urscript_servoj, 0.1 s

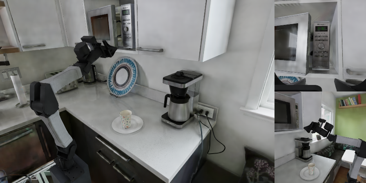R joints 16 79 88 18 12 -6, 429 79 541, 89 4 45, 4 -100 1, 74. Camera -212 -673 657, 70 60 -38, 64 -76 -3
servoj([0.2709, 1.3765, 1.5322, 0.3205, 0.2032, -0.1096])
rq_move(0)

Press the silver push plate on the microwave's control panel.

servoj([0.2813, 1.3466, 1.5116, 0.3157, 0.2256, -0.1208])
rq_move(1)
